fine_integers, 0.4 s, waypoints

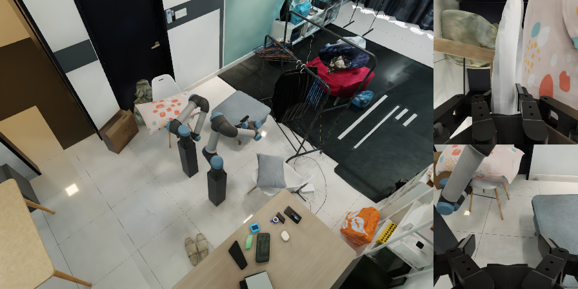R 499 -17 760, -9 81 -57, 99 10 -1, 82. L 144 673 410, 9 100 0, 0 0 100, 20. Camera -817 -1176 2728, 39 45 -80, 75 -66 0
49942,-1710,76034,-15443,-17072,-7974,8227,14382,67292,40968,929,21825,21718,1992

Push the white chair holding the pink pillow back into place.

49918,-1704,76051,-15439,-17093,-7970,8239,14426,67288,41338,957,21798,21698,0
